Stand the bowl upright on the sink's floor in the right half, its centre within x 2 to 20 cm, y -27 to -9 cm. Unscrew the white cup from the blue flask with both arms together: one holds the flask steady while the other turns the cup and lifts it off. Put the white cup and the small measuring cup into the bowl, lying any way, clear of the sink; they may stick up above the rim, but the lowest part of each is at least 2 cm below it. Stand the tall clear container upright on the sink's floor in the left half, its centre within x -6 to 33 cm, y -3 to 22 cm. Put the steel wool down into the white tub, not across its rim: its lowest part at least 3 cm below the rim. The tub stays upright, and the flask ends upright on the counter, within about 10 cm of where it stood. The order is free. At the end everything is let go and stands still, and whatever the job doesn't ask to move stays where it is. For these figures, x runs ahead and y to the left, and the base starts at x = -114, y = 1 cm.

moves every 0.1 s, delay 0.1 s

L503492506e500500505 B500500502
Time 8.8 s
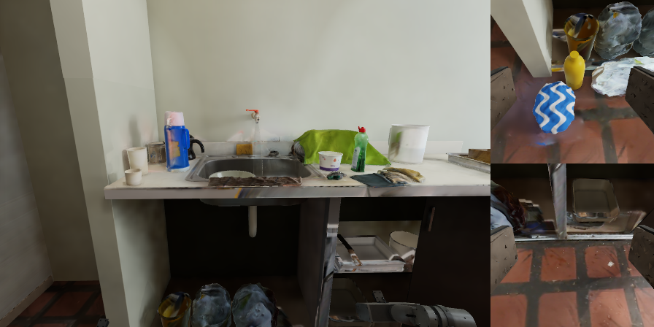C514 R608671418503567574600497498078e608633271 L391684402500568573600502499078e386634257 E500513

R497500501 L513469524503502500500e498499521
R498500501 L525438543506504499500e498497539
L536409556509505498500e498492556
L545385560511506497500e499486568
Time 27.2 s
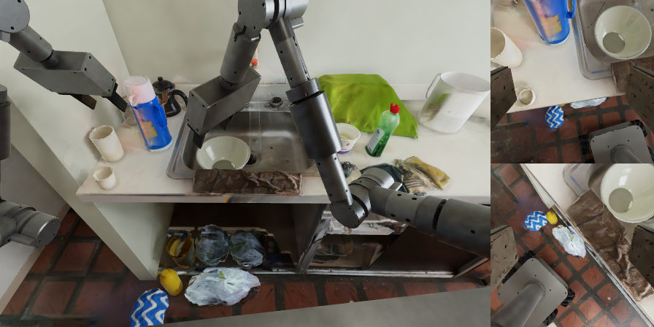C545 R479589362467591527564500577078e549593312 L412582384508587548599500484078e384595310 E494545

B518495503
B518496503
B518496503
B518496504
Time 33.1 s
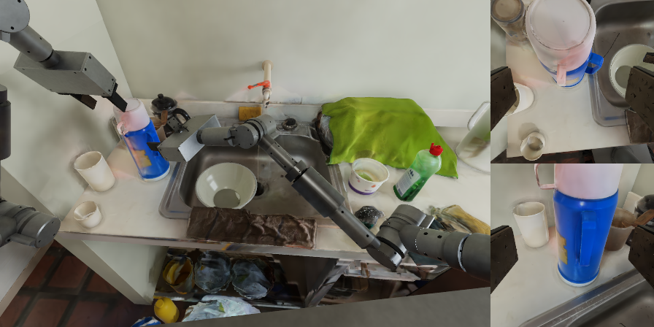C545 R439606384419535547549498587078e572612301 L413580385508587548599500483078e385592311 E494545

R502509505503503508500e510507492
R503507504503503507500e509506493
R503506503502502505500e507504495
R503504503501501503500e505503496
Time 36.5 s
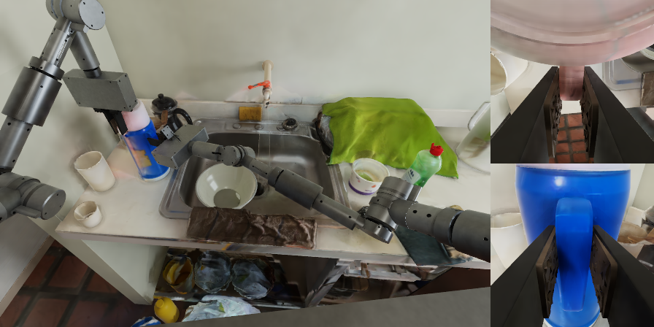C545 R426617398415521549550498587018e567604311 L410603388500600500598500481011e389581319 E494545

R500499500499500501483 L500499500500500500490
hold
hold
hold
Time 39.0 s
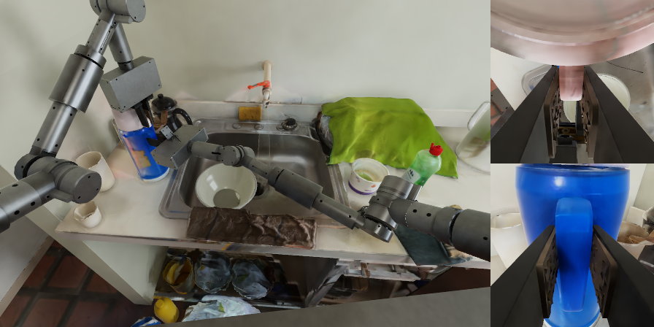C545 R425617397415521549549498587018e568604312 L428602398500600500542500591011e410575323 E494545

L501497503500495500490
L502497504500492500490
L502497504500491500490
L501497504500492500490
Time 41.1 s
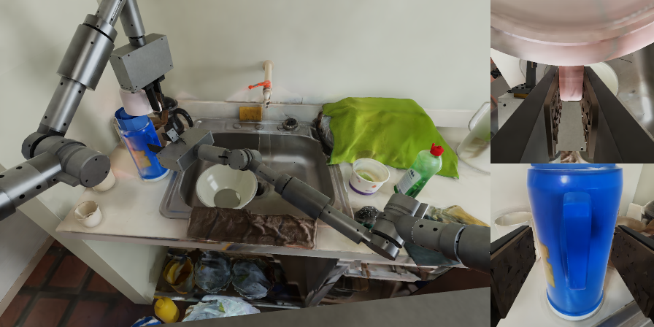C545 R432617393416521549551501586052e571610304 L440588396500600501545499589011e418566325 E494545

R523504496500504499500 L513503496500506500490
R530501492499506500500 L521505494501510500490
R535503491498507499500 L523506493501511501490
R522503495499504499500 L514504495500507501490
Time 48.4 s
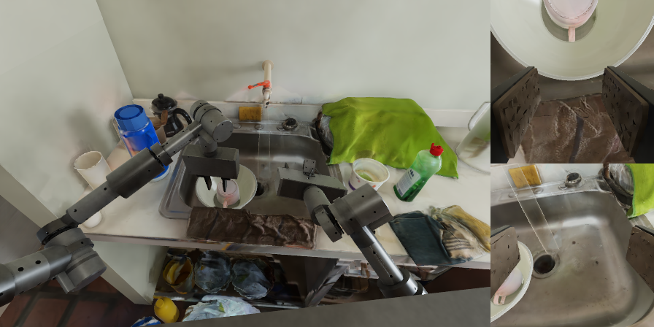C545 R540622367507549587598512486075e594626244 L478648371502600509599499483043e415599303 E494545

L500496499
Re502500505
Re502500505
hold
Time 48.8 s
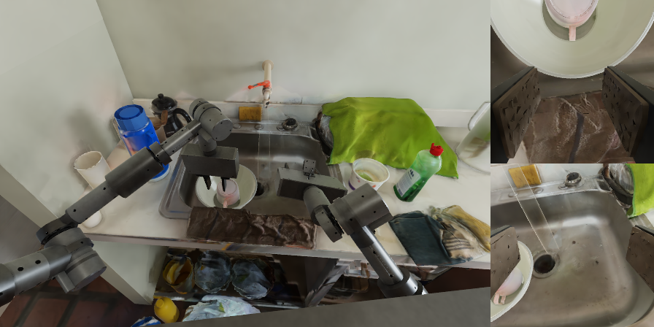C545 R540622367507549587598512485075e594626245 L478647371502600508599500483043e415599303 E494545

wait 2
L494500500e496501499
L479502500499499498500e485507495
L459504499499498496500e470515489
L438506496499497496500e456520481
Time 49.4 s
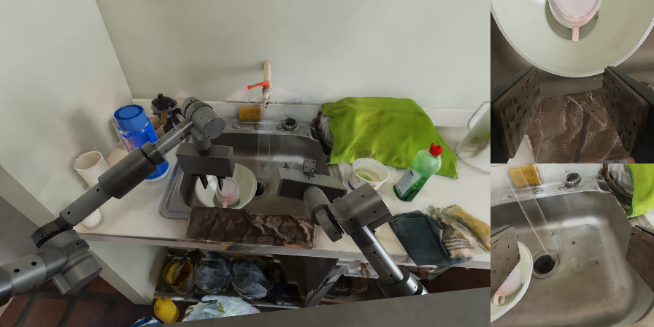C545 R540622367507549587598512486075e594626245 L472646371505600508599497484043e410602301 E494545

L420506491499496496500e446523473
L407504485501495496500e439522464
L400501477502495498500e436520456
L397497469503496501500e438514451
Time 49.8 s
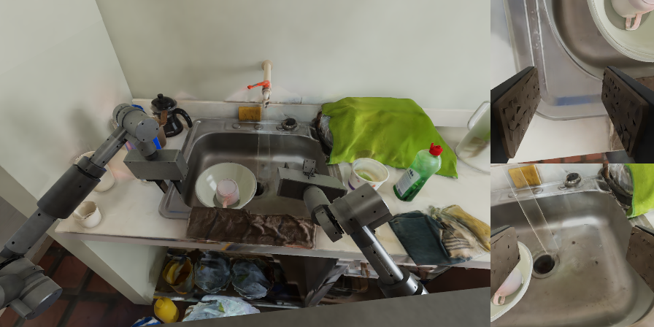C545 R540622367507549587598512486075e595626245 L437647367510599510599491489043e387610289 E494545

L403493464503497503500e442508449
L414490462503498505500e449502451
L430487464503499505500e458498456
L448488471502500504500e469496465
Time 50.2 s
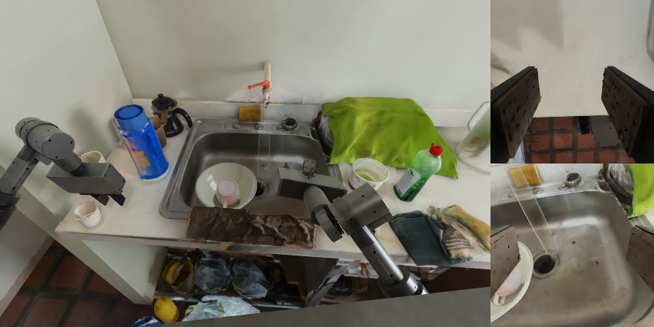C545 R540622367507549587598512486075e595626245 L398643353505599516600496492043e364614270 E494545

L469493481501500503500e482496479
L489497492e494498491
L498500499
hold
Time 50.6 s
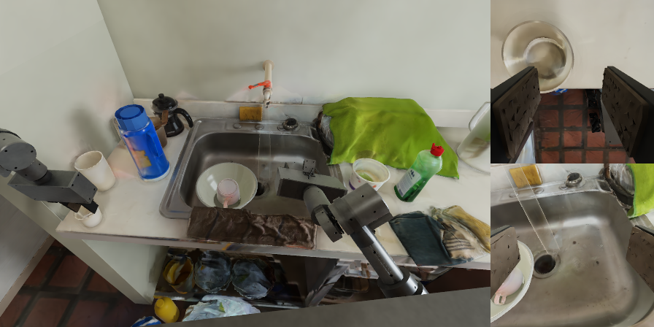C545 R540622367507549587598512486075e595626245 L386640347501599517600500492043e356613262 E494545

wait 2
L501512505500500500491
L502525510500500500491
L502525508
L501520506
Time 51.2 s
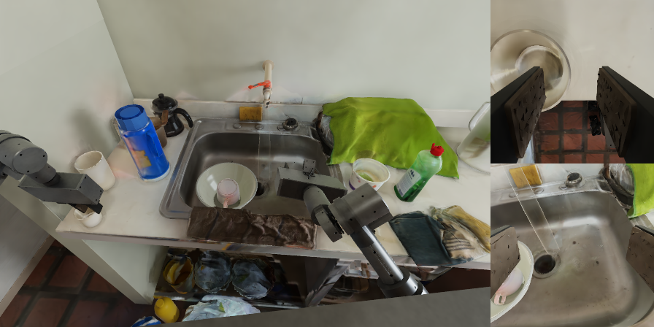C545 R540622367507549587598512486075e595626245 L387647350502598518600500492036e357613261 E494545

L501515504
L501511502
L500507501
L500504501
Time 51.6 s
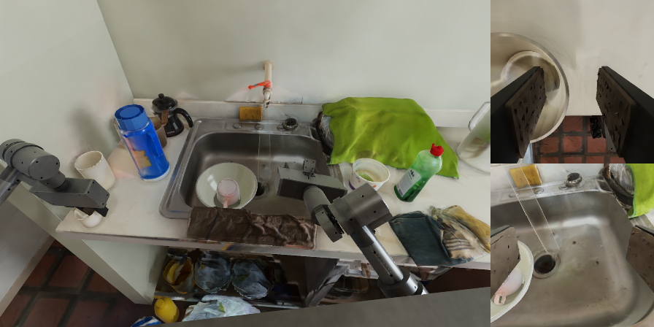C545 R540622367507549587598512486075e595626245 L387653351502598518600500492035e358614260 E494545

L500502500500500500465
L500501500500500500465
L500500500500500500485
L500499500500500500495
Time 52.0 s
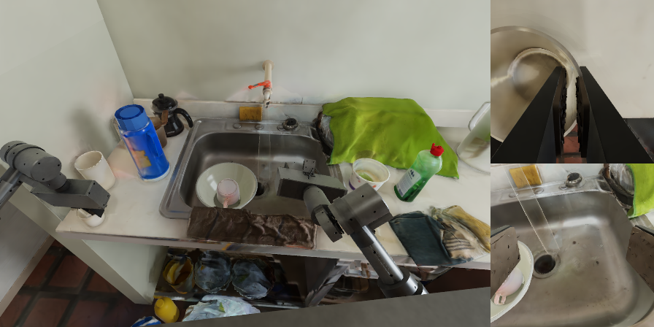C545 R540622367507549587598512486075e595626245 L387654351502598518600500492006e358614259 E494545

L500500500500500500495
L500500500500500500495
L502487499
L504474497
L505476498
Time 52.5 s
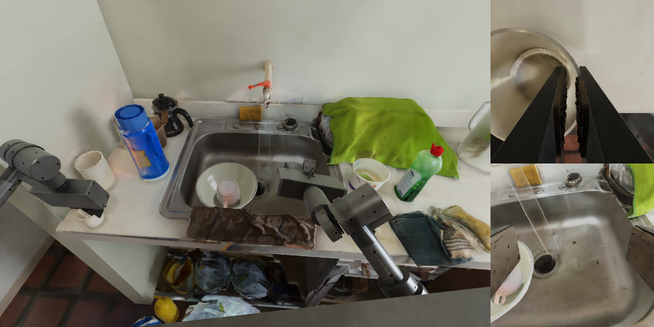C545 R540622367507549587598512486075e595626245 L388651350502599517600500492005e358614260 E494545

L503482499
L502487499
L501491500
L500495500
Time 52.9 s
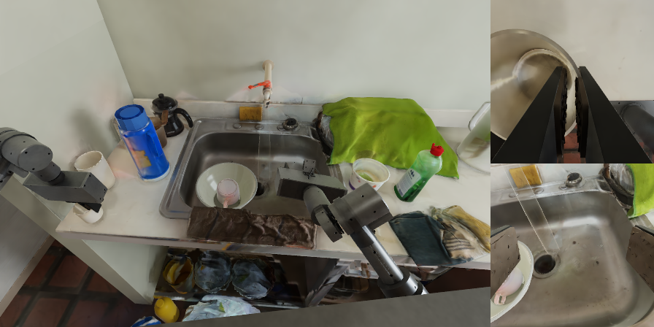C545 R540622367507549587598512486075e595626245 L390644350502599517600500491005e359613263 E494545

hold
hold
hold
L515500504
L529500509
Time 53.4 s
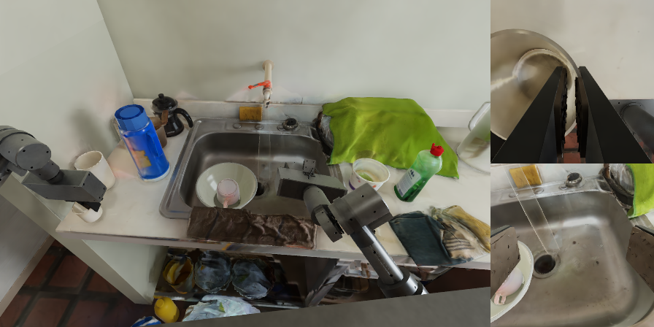C545 R540622367507549587598512486075e595626245 L391643350501599517600500493005e360613265 E494545

L534499510
L522499507
L522499507
L530499509
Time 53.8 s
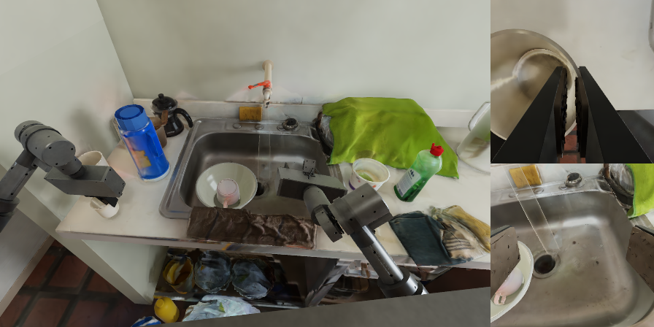C545 R540622367507549587598512486075e595626245 L402643354501599517600500492005e366614272 E494545

L534499510
L522499507
L522499507
L530499509
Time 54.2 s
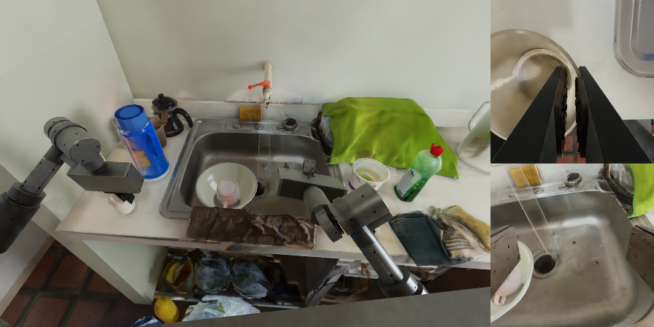C545 R540622367507549587598512486075e595626245 L413643357502599517600500492005e372614277 E494545

L534498510
L523499507
L522499507
L529499510
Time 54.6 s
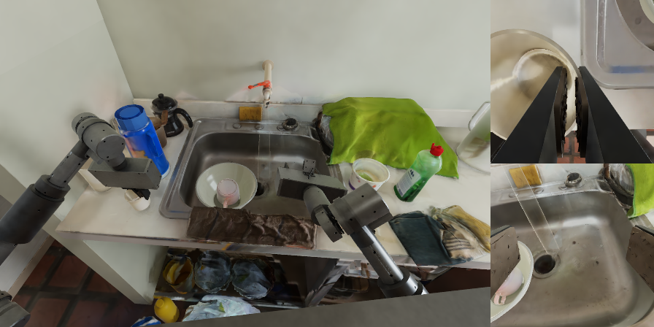C545 R540622367507549587598512486075e595626245 L425643360502599517600500492005e379613282 E494545

L533499512
L522499508
L522500509
L529501513
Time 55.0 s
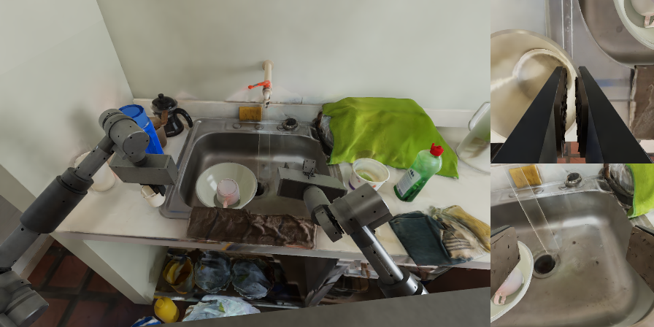C545 R540622367507549587598512486075e595626245 L437644364501599517600500492005e387612289 E494545

L532500514
L521500509
L520501510
L527502515
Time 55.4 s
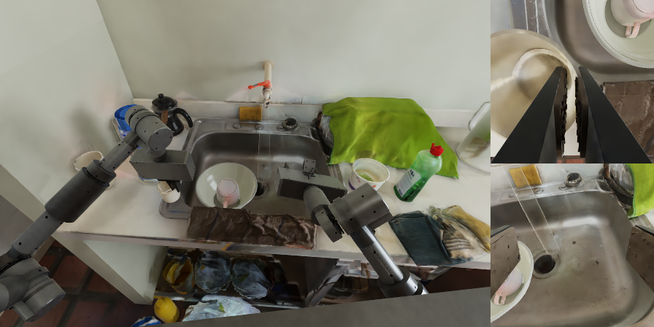C545 R540622367507549587598512486075e595626245 L447645368502599517600500492005e394609293 E494545

L531502517
L521500512
L520501511
L527505515
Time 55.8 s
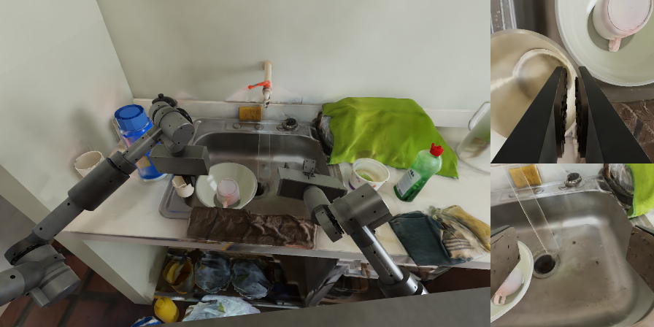C545 R540622367507549587598512486075e595626245 L457646375502599517600500492005e401606298 E494545

L530505517
L518501511
L516508509
L521518511
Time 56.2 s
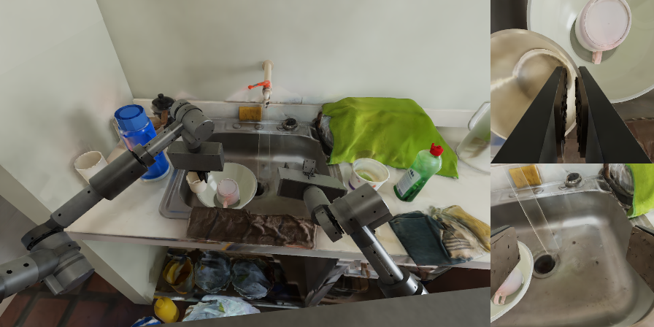C545 R540622367507549587598512486075e595626245 L467648380502598517600500492005e408601302 E494545

L520516510
L514520507
L511528506
L508523503
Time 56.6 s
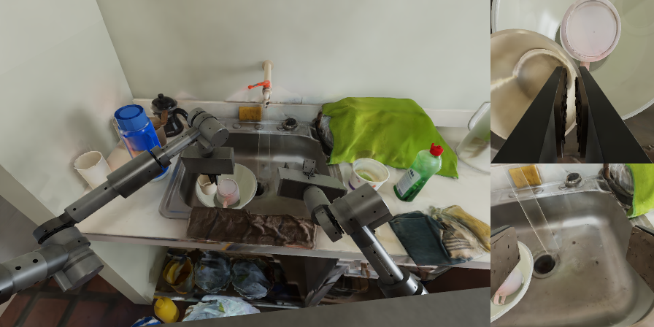C545 R540622367507549587598512486075e595626245 L474658384502598517600499492005e414599304 E494545

L505521501
L504525501
L502521500
L500515500
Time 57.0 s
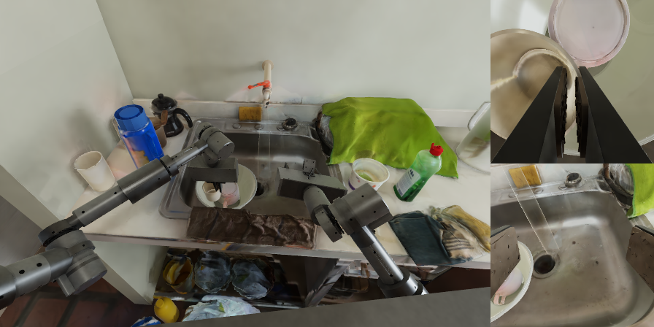C545 R540622367507549587598512486075e595626245 L476668385502599517600499492005e416600303 E494545

L500510500
L500506500
L500502500500500500522
L500500500500500500522
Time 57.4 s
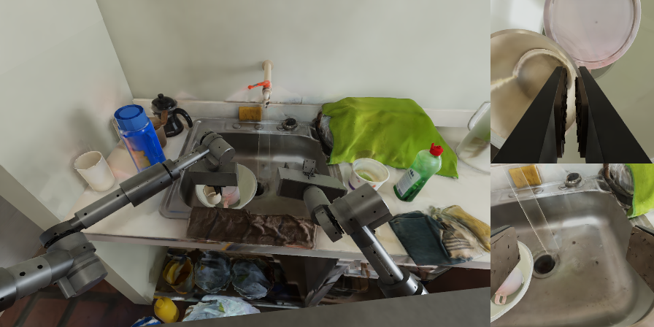C545 R540622367507549587598512486075e595626245 L477672385502599517600499492011e417600302 E494545

L500500500500500500509
hold
hold
hold
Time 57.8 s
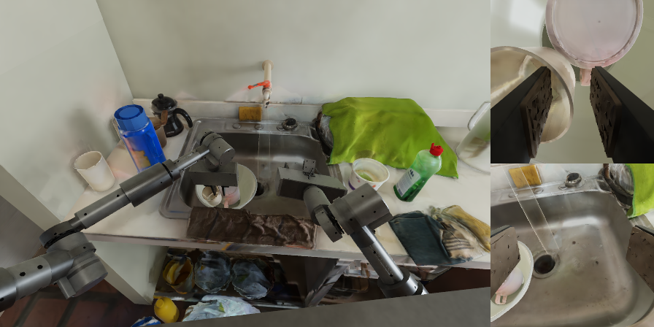C545 R540622367507549587598512486075e595626245 L477672385502598517600499492026e417600302 E494545

L499479495
L498458489
L495454485e485500502
L492456481e485501501
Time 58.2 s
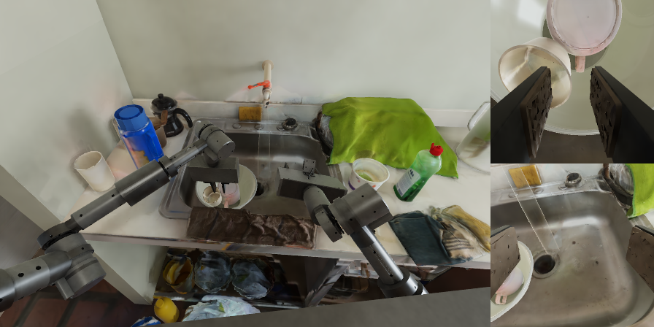C545 R540622367507549587598512486075e595626245 L477661381502599517600499491026e415601301 E494545

L490458477500500500507
L490460474500500500507
L489462474500500500505
L489462474
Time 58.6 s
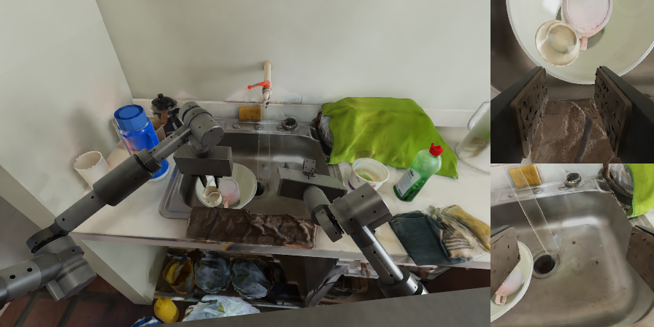C545 R540622367507549587598512486075e595626245 L473643371502599517600499491034e410603301 E494545

L491467477500500500505
L493472481
L495481488
L497488492
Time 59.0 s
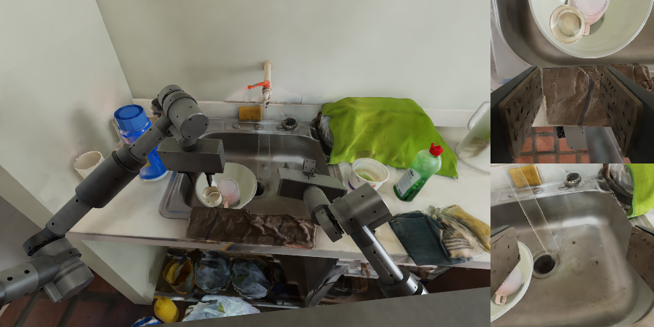C545 R540622367507549587598512486075e595626245 L469628361503598517600499491040e408604300 E494545

L499494496
L500498499
hold
hold
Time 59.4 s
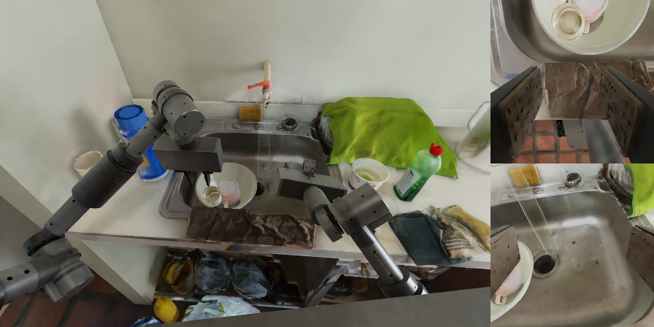C545 R540622367507549587598512486075e595626245 L468627360502598517600499491040e406604299 E494545

L485503510502497499500e489503497
L443511532507490496500e459512487
L388515551514482496500e426518472
L345511551520478500500e406517455
L401506525512487502500e443508469
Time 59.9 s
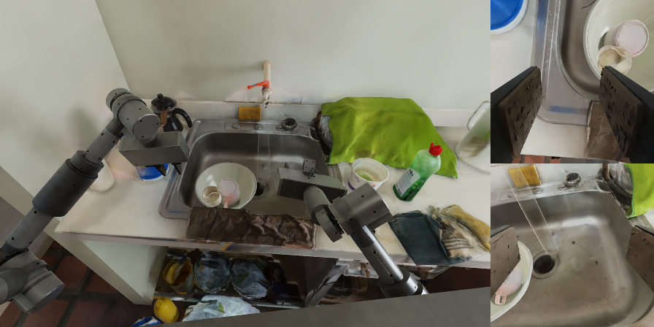C545 R540622367507549587598512486075e595626245 L436631376502594533599494509040e388608293 E494545

L401496512511490505500e448502465
L378482513517490508500e436497454
L400485504512491509500e450495462
L461494499504497504500e480496484
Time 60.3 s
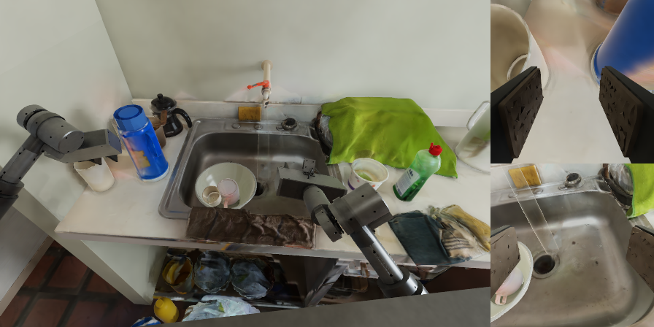C545 R539622367506549587598513486075e594626246 L383627383485584553596500527040e361609276 E494545

L494499500
hold
hold
hold
